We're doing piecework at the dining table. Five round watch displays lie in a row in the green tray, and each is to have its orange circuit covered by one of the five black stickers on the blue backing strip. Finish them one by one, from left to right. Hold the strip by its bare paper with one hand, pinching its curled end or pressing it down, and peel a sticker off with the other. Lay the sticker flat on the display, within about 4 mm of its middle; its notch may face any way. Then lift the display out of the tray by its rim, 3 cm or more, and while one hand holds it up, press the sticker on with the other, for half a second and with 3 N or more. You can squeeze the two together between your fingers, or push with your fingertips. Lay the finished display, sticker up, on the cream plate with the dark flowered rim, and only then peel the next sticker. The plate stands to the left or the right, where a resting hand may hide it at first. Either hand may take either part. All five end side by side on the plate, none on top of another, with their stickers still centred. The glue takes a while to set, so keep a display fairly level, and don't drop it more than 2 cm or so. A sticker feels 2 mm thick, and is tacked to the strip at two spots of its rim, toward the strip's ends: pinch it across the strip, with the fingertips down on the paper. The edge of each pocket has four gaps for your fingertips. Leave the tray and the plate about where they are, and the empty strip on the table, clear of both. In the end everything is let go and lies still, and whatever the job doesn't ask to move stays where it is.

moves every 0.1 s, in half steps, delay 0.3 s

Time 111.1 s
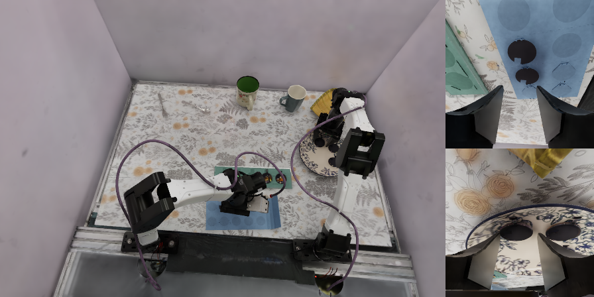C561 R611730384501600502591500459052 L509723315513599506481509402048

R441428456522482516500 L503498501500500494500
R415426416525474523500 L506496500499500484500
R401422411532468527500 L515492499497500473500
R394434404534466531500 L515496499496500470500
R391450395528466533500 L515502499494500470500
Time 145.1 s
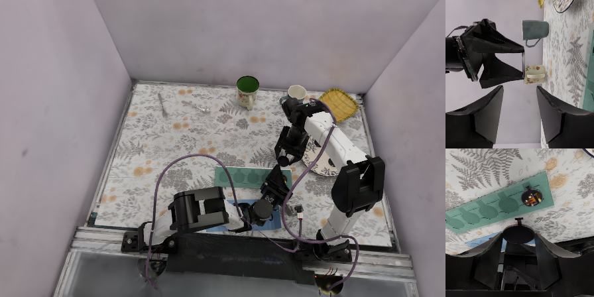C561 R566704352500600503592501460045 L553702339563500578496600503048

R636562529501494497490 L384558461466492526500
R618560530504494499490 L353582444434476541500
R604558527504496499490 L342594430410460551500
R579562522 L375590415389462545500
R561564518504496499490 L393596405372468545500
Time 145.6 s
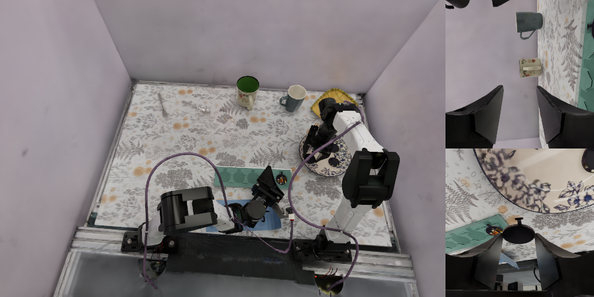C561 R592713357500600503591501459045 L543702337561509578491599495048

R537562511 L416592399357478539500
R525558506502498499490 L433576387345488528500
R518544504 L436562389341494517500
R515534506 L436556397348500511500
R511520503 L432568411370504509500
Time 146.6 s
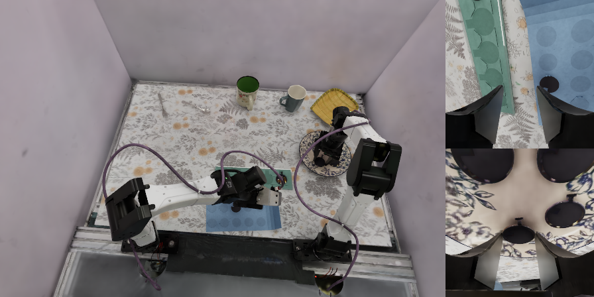C561 R606728361501600504592501460045 L525712320552584513488522403048

R507506496 L477554470486504509500
R506504498 L487538481491504505500
L493528485493504504500
L489528487494502506500
L487530485494502506500
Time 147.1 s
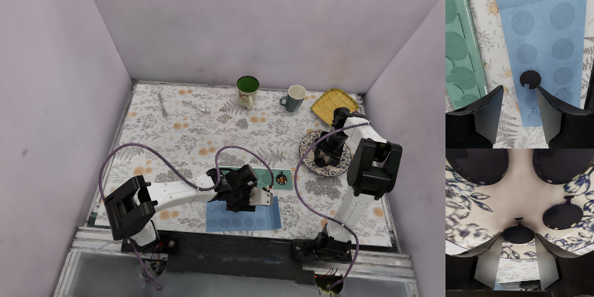C561 R607729361501600504591501459045 L520719315550586503487511401048

L487530485494502506500
L487528487494502506500
L491522491496502506500
L496514493
L497508497
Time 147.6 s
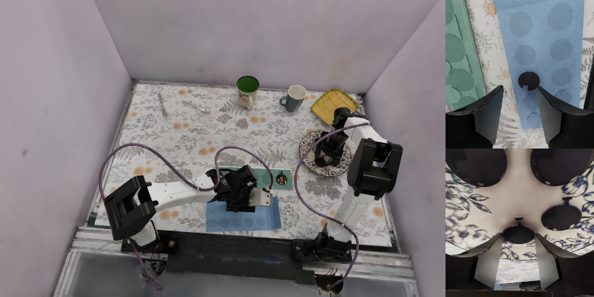C561 R607729361501600504591501459045 L520720315550586501486510401048

hold
hold
hold
R499500498498500501514
R499500498498500501507
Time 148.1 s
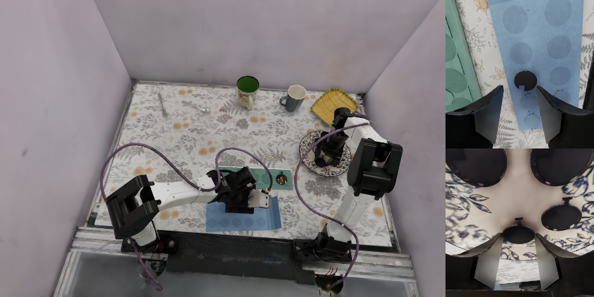C561 R607729361501600504591501459045 L519722314549587500486508401048

R499500498500500500505
hold
R499488496498500501500
R499478496
R494454496501498502500
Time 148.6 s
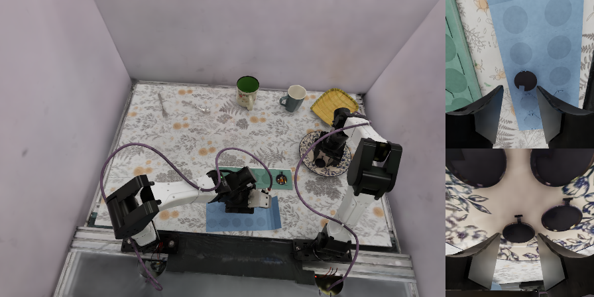C561 R607730360501600503591501459051 L519722314549587500486508401048

R492432501
R464422480510488511500
R437416462517482520500
R402422427520472529500
R379432408518466536500
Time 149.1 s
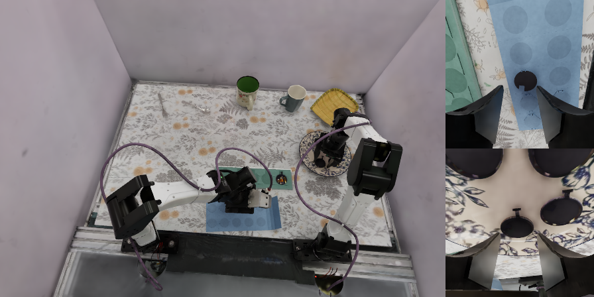C561 R607727359500600500592500460051 L519722314549587500486508401048

R365448399518462540500
R364458402516460543500
R366462401515460546500 L499504498
R367460405516462547500 L499506498499500503500
R367464411517464545500 L499514496497500505500
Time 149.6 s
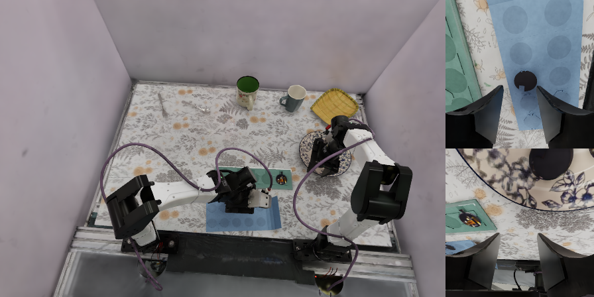C561 R592718342486599505596515475051 L519722314549587500486508401048

R368466415517466545500 L499520496496500508500
R377494442516472537500 L499520496496500508500
R386520466515482533500 L501516497498500507500
R407542487510492524500 L502508499
R424550500506498519500 L504502501
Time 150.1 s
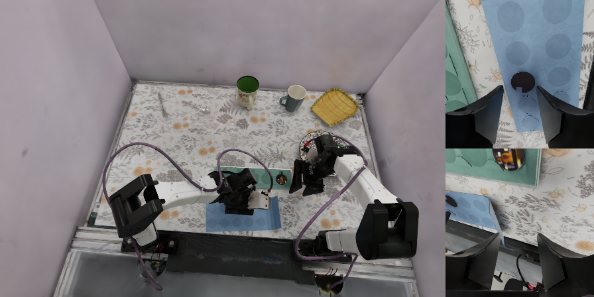C561 R568714320462593504593538502051 L518726313545589498485505401048

R444536508504502513500 L503496503
R456526508500502513500 L504494505
R466510507501502510500 L504494505
R475500506501502510500 L504494505
R477494506501500510500 L504494505
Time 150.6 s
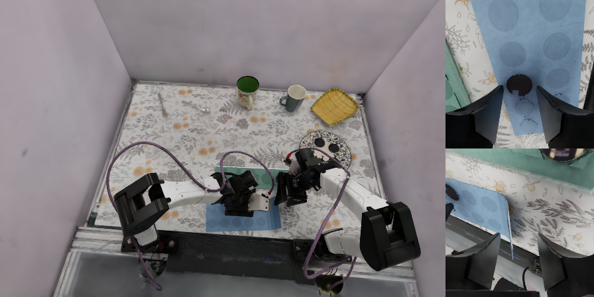C561 R558725315458591501590542507051 L518728312543590496484504401048

R480492504501500510500 L504494505
R482492502501500510500 L504494505
R482492502501500510500 L504496505
R484492501501500508500 L504496505
R487494500500500506500 L504496505
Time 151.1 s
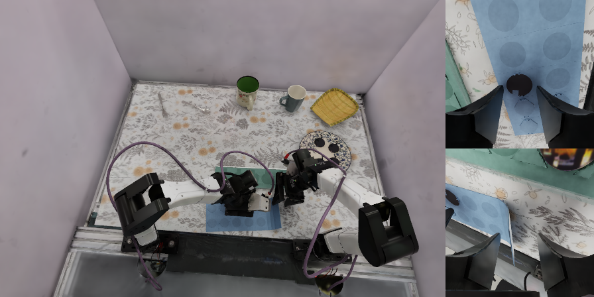C561 R557725316457590502590543506051 L518728312543590496484504401048

R491496499 L503496503
R496498499 L503494503
L505496503
L505496503
L505496503
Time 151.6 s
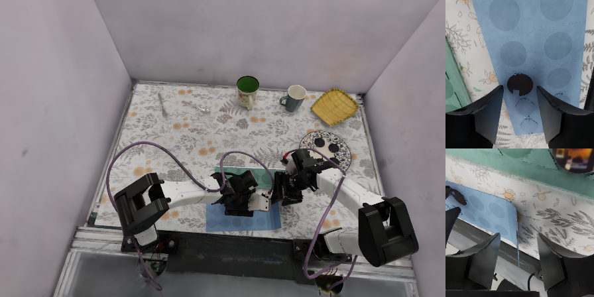C561 R555725316454589502589546506051 L518728312543590497484504401048

L505496503
R502500499502500499494 L503498501500500500500
R502500499502500499494 L500504500499500503500
R502498499502498499489 L497508499
R501498502502498499489 L495514497497500505500
R501498504502500499489 L492518496496500508500
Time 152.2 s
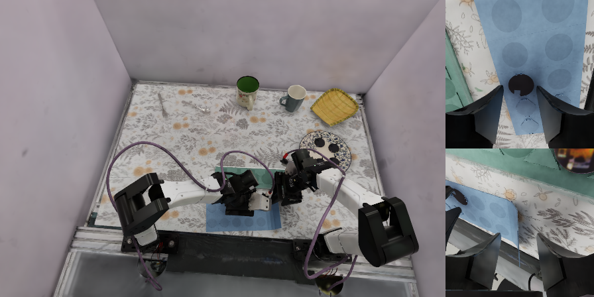C561 R554725316454589502588546506046 L519727312544590498485505401048

R501498502502500499489 L492518496496500508500
R501498502502500499489 L492514496497500505500
R501498502502500499489 L492510496
R501500502500500500489 L492508496
R503500501500500500489 L492508496
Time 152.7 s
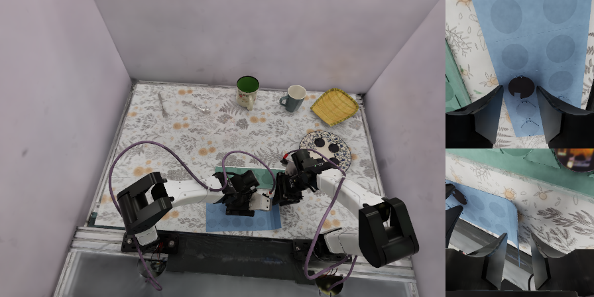C561 R554725316453588502588546506029 L519729312542591497485504401048

R501502502500500500490 L493508498
R501500502500500500492 L493508498
R501500502500500500494 L493508498
R503500501500500500495 L493508498
L493506498
